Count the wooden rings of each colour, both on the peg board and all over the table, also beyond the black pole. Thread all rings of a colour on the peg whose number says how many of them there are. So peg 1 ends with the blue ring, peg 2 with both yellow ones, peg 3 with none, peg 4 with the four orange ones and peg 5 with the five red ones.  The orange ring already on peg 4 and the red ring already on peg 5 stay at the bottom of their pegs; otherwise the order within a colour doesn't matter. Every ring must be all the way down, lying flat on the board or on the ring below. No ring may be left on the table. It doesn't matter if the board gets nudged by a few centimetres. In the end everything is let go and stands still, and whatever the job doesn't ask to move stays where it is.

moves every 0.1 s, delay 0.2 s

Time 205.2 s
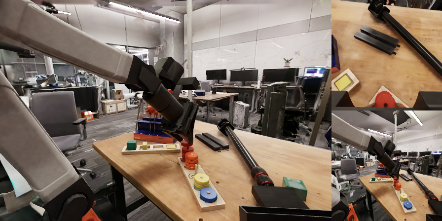C512 R515550373556566550570494429032

R501494500
R500497500
hold
hold
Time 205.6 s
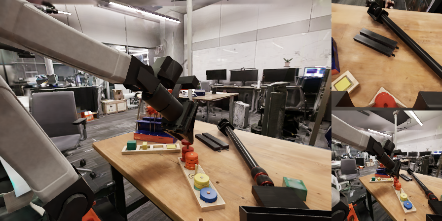C512 R515549373558564551570494429032

R499502499
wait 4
R500502500
R500503501500501501490
R500504502501501502490
R501504502501502502490
R502505503502502502490
R502506504502502502490
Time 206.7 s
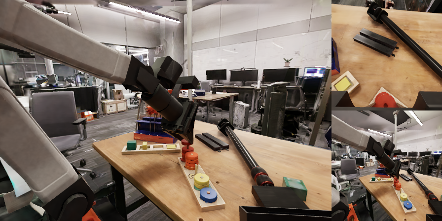C512 R515549373558564551569494428032

R502505503
R502504503
R502504503
R502504503
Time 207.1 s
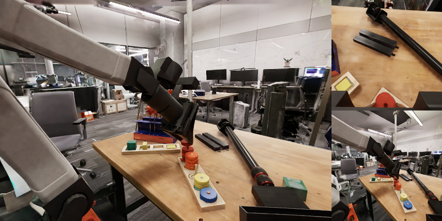C512 R515550373558564551568496427032

R502504502
R502504502
R501504501
R501502501
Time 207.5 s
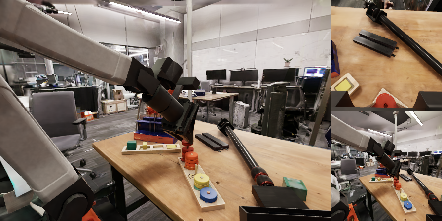C512 R515550374558564551568497427032

hold
hold
hold
hold
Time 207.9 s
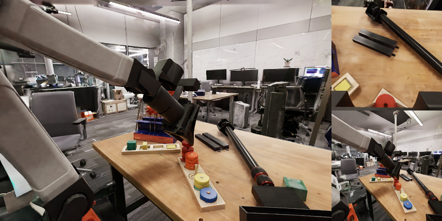C512 R515551374558564551568497426032

R499500501501501502490
R498500502503503503490
R498500502503503503490
R498499501502502502490
R499500501
R499501500
R500502500500500501490
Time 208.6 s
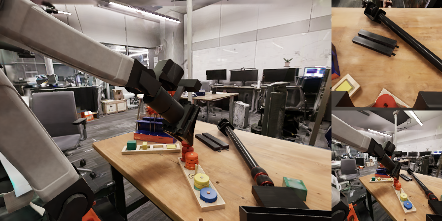C512 R515551374558564550566500425032

R500503500
R499504500499500501490
R499503501
R499503500
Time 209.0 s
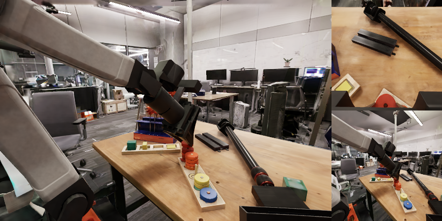C512 R515551374557565550566500425032

R499504499499500502490
R499505499
R499505499
R498503500
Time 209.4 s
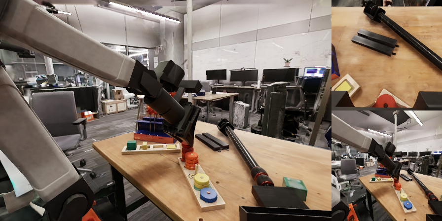C512 R515552375557565550566501424032

R498501500
R498501500
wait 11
R500502500
R500502500499500500490
R500503500
R500502499
R500502500
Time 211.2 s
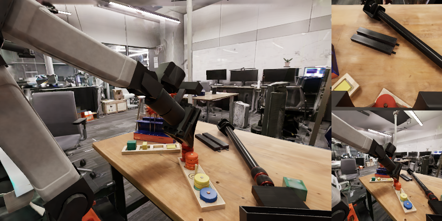C512 R515553375556566549565501424032

R500502500499499500515
R500502500499499500515
R500502500499499500514
hold
hold
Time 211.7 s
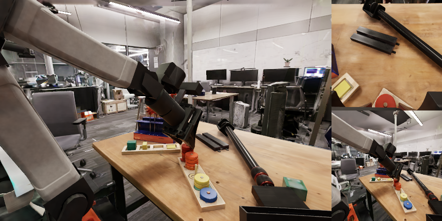C512 R515553375556566549565501424047

hold
hold
hold
hold
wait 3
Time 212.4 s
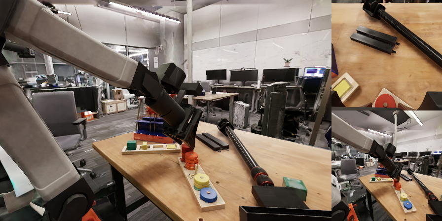C512 R515553375556567549566500425046

R499488499
R498477499
R490461491
R483444485501500499500
R473439476501500499500
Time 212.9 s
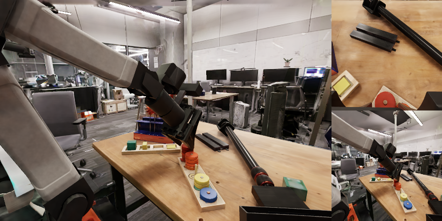C512 R514553374555569548566500425046

R464443468
R468464472
R475482478498500503500
R483492485497500503500
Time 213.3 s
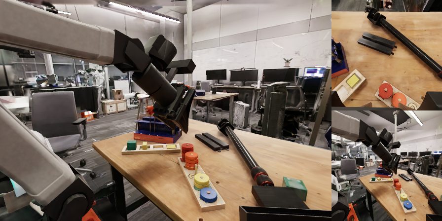C512 R508537368557566550566500425046

R487491489
R489486490
R491482492
R493482495502500498500
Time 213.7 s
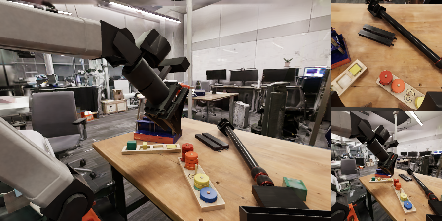C512 R503537364554570547566500425046

R496483497502500498500
R497484499503500498500
R498483499503500497500
R499482500503500497500
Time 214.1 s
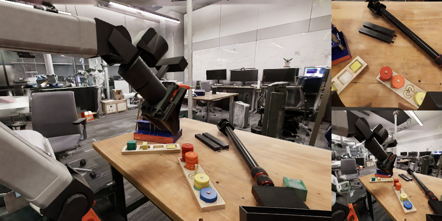C512 R502537362553571546566500425046

R499482500503500497500
R500484500503500497500
R499490500502500498500
R499497499
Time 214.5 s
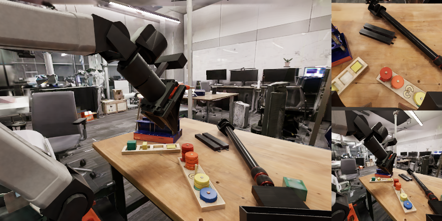C512 R502535362554570547566500425046

hold
hold
hold
hold
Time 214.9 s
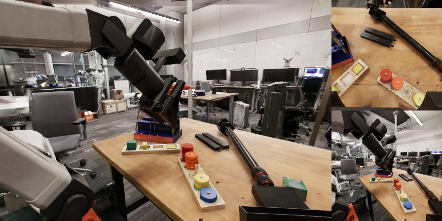C512 R501533362555568548566500425046

hold
hold
hold
hold
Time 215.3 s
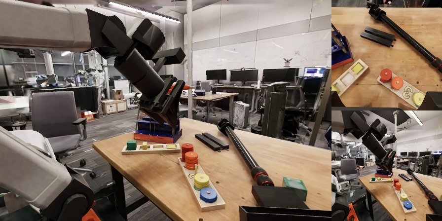C512 R501533362555568548566500425046

hold
hold
hold
hold
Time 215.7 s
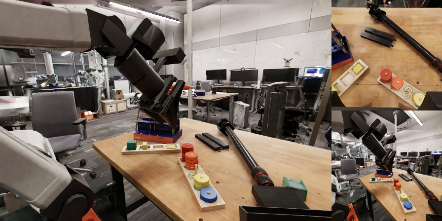C512 R501533362555568548566500425046

hold
hold
hold
hold
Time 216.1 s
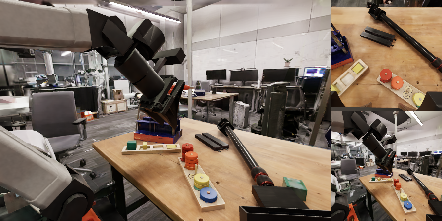C512 R501533362555569548566500425046

done
